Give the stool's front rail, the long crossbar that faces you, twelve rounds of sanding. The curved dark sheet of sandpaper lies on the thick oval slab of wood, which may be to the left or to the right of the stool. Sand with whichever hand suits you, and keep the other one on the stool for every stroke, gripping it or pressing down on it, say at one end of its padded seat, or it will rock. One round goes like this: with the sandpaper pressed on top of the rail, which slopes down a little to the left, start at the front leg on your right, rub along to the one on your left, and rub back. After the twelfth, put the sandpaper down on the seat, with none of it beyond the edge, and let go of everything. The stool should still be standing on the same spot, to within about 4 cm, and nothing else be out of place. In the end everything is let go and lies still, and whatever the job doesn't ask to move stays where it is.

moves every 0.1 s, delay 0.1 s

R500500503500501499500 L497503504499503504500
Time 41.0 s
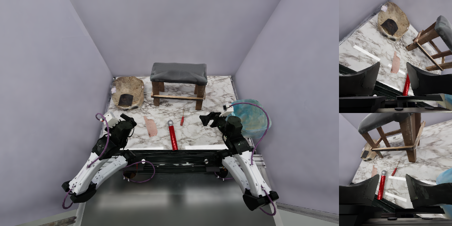C563 R558681337461528588588540526084 L435679324473544586578458546084

R500501506500502497500 L495506507498507509500
R499501510500503496500 L492508512498511515494
R499500513500504494500 L494506517499516518494
R500496515502504494500 L497503521500521520492
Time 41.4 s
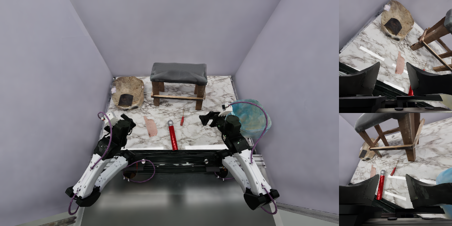C563 R557684338463532587589539524084 L431684325471546584582468547081

R501491517504505493500 L498502524500523521500
R502484519506505494500 L499500525501524522494
R501480520507505494500 L499498526503525523500
R501479521507505494500 L499498526504525523493
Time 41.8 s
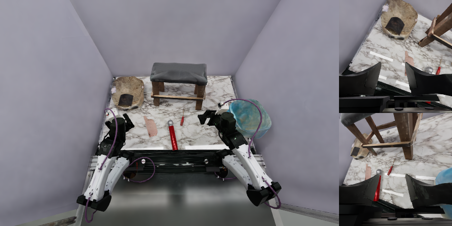C563 R557687342468538587592533519084 L427689329474547584593488535074

R501480520507505494500 L498497527504525524495
R500481520507505494500 L497496527505524524493
R501481520507505494500 L497495528505524524500
R501482520506505494500 L496497528506523525494
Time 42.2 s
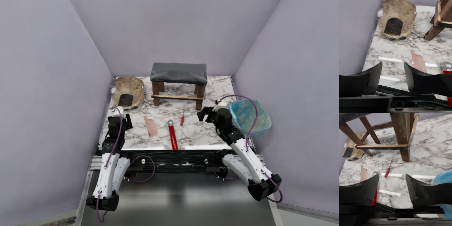C563 R557689347474542587595527515084 L424694334480546587598509518066

R501480520507505494500 L495496529506522525500
R500480521506505494500 L494496529507522525493
R500481521506505494500 L493494529508522525495
R500482521505505494500 L493494529509521526493
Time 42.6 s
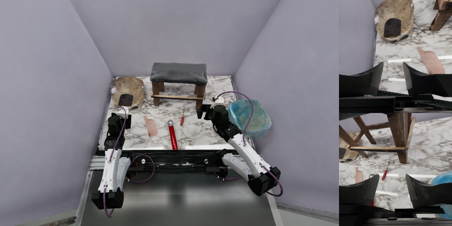C563 R557689351480544588597520512084 L421699340486545588595530500060

R500482521505505494500 L494493529509522526500
R500483521505505494500 L494492530510522527493
R500483522505505494500 L492491530510521527500
R500484522505505494500 L492492530511521527493
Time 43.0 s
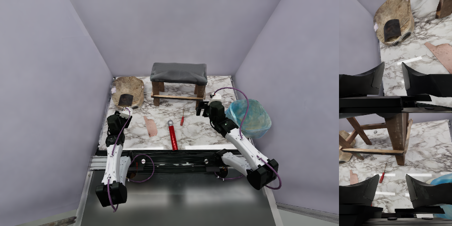C563 R556689356487547587599514508084 L418704345492544589585549483053

R500483522504505494500 L493491530512521527500
R499483523504504494500 L492491530513521527494
R499483523504504494500 L492489530514520527500
R499485523503504494500 L492489530514520528493
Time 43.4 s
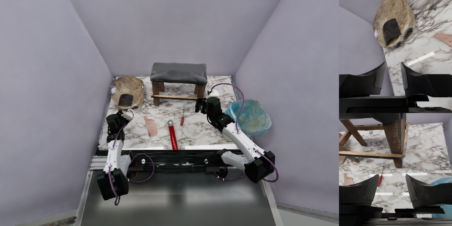C563 R556689362493549587600508504084 L414710351498543590569566470046

R500487523503504494500 L493488530514520528495
R500487523502504494500 L493487531515520528493
R500488523502504493500 L492488531515520528500
R501488523502504494500 L492489531516520529493
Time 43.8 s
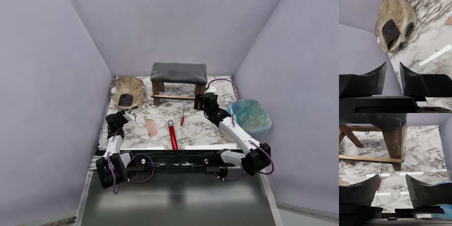C563 R556690368498550586600503501084 L411715357504541591547580462039

R502489523501504494500 L492489531516520529500
R503491520501504494500 L494487530516519528493
R503490518501504495500 L495484528516517525500
R504491515501503496500 L497481526516515522500
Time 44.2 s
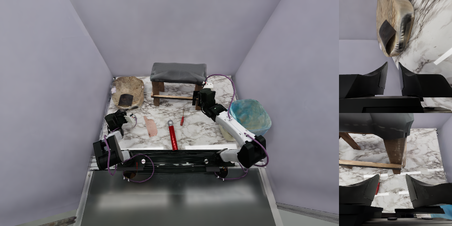C563 R554690374502552586600498499084 L408721363509540591523588459031

R504490511502503496500 L498476522516512517500
R504490509502502497500 L498475521515509514500
R505490508502502497500 L498475520514508512500
R505490508502502498500 L498478520512507510500
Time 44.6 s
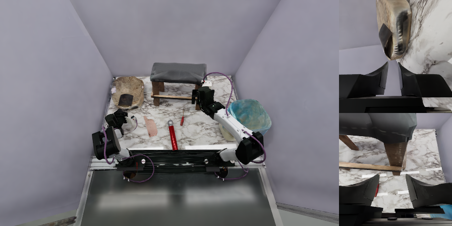C563 R554690376504552585600496498084 L407723367513537592508592462030

R505490508503502498500 L497480519511506509500
R506490508502502498500 L497479520511506508500
R506490509503502498500 L497479519511505508500
R506490508503502499500 L497479517510505506500
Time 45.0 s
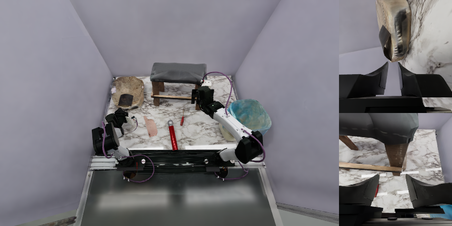C563 R554690377504553585600495499084 L407724369515535592501593464030

R506489507503502499500 L497478514509504505500
R506488507503502499500 L498477513509503504500
R505488506503502499500 L498477511508503503500
R505488506503502499500 L499479511508503503500
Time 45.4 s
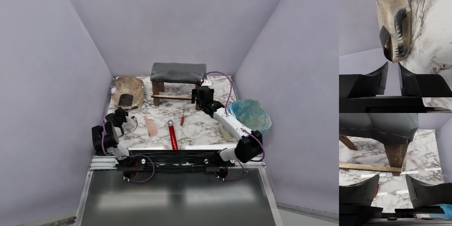C563 R554690378504553585600495498084 L407724370515534593498594466030

R505490505503502500500 L499480510508503503500
R504494503 L498481509507502502500
R503497502 L499488506505501501500
R501498501 L500494502
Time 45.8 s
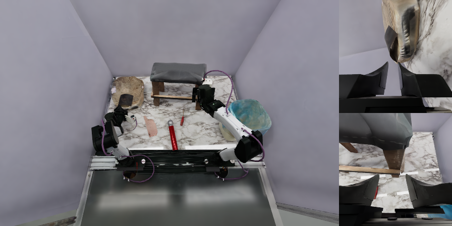C563 R555688379506551586600494497084 L406720373516529594496596471030

R499498501
hold
L500502499
L500502499
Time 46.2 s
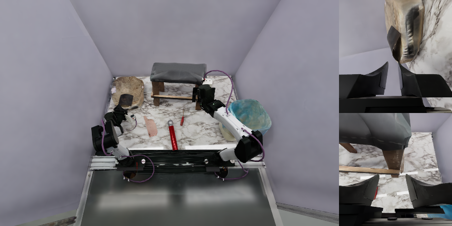C563 R556688379506551586600494496084 L406718373517527595495596473030

L500502499
L500502499
L500502499
L500502499
L500502499
L500502499
R500501505 L503505509
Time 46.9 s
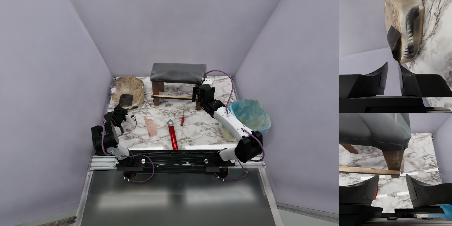C563 R556688379506550586600494496084 L406718373517527595495596473030

R501502510 L506507519
R502503518 L507507529
R504505522 L507502536501498500500
R504505525499500500494 L503496532502497500500
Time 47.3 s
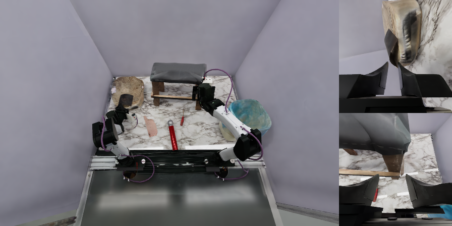C563 R556688382507550586600494495084 L408721378518529594496596471030

R502505525499499500494 L501498526501497500500
R501504521500498501494 L498496516504497500484
R500503517 L497495510507497500484
R499503510 L499492507509498499475
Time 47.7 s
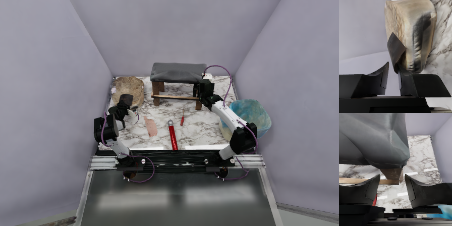C563 R558689390509550586600494493078 L409721385518527595497596473021

R498500506 L500489507511498499485
R497500503 L501489505509498499489
R498501501 L501503501503498497500
R498501501 L501494500
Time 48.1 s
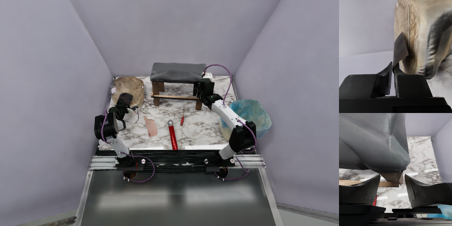C563 R558689392509550586600495493077 L409716388517515597498599485005

R498502501 L502485499
R499502500 L502484499
L502479499
L502479499
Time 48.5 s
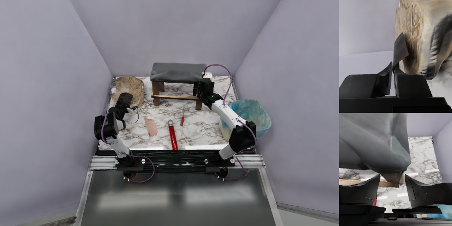C563 R557689392507550586600495495077 L409714387517514598499599486004

L502483500
L501484500
L501484501
L501484502
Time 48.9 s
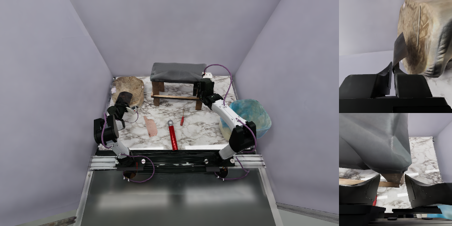C563 R557689392506550586600495496077 L409710387517514598500599486004

L501482503
L500481503
L501484502
L501487502
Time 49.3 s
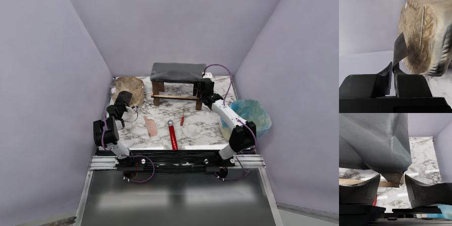C563 R557689392506550586600495496077 L409708387517515597500599485004

L501489502
L501491502
L501490503
L500489503
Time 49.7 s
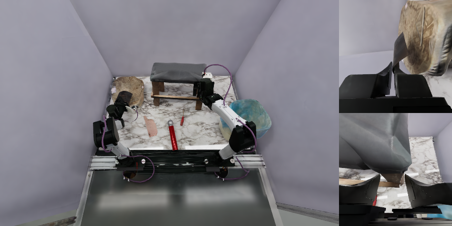C563 R557689392506550586600495496077 L409707387517515597500599484004

L499491502
L498496500
hold
L500502500
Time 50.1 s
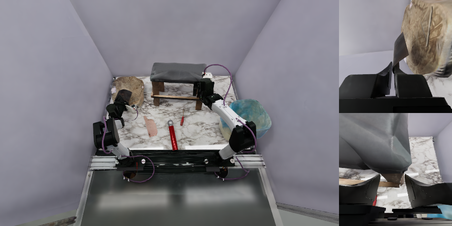C563 R557689392506550586600495496077 L409704387516513598499599487004

L500502500
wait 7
L513497493
L526492487
L526492486
R500501500500500500465 L529491481500500499497
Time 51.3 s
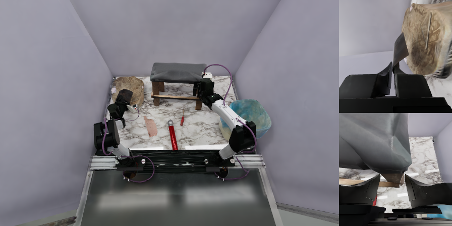C563 R557689392506550586600495496077 L414702387517513598499599487004

R500501500500500500465 L526495479499498498497
R500501500500500500474 L531500475497497497497
R499501500500500500488 L525502480497498497497
R499501500500500500488 L522501482498497497497
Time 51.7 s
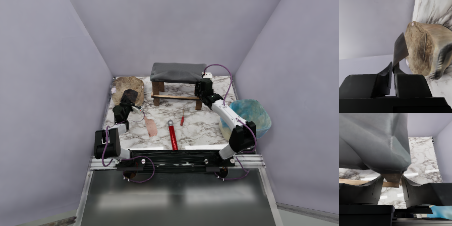C563 R557689392506550586600495495055 L425697382520510597499599490004

R499501500500500500488 L521503482497495498497
L528504478496495498497
L523503481497497498497
L519502482498495498497
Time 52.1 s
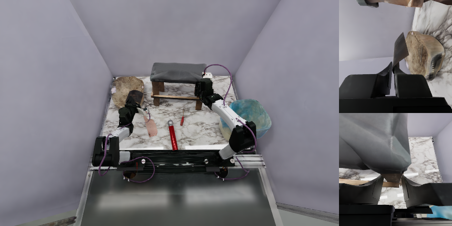C563 R557689392506550586600495495055 L436693377522509597500600491004

L519506482497494498497
L527507480496494499497
L521506483496496499497
L517504484497494499497
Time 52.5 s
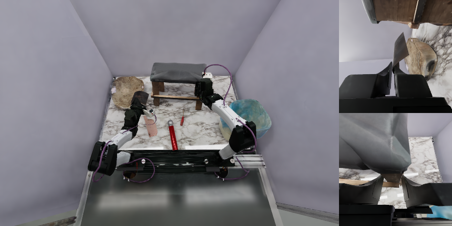C563 R557689392507550586600495495055 L447690372523507597502600492004

L517505485497493499497
L527504483498494499497
L521502487498496499497
L517499489500494499497
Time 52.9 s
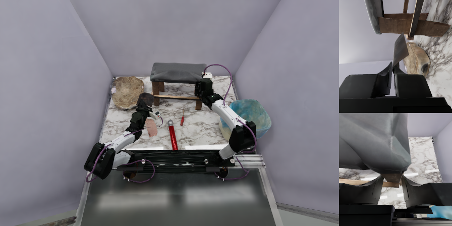C563 R557689392507550586600495495055 L458690368523509597502600491004

L519496491500493498497
L530492490502494498497
L525493494501495498497
L522497497501494498497
